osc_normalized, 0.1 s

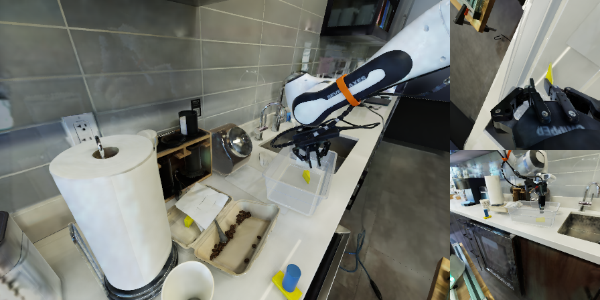R 527 -131 250, -28 -27 -92, 67 63 -39, 28. Camera 252 525 635, 70 -53 -47, -59 -80 2

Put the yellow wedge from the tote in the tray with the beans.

[0.032, 0.003, -0.020, 0.082, -0.098, -0.057, -0.01]
